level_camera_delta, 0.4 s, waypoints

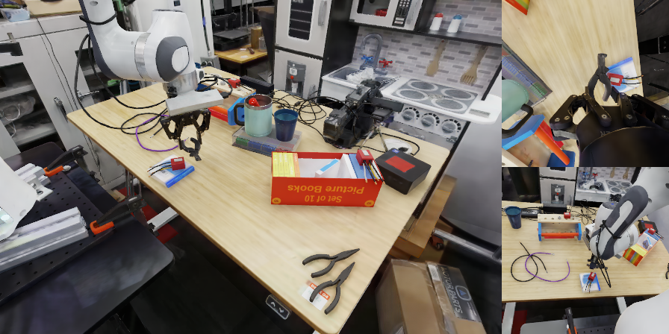R -182 456 680, -1 100 -2, -89 -2 -46, 55. Camera 533, -1 63 78, 100 1 0

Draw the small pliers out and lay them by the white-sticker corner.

R578503381502503499459
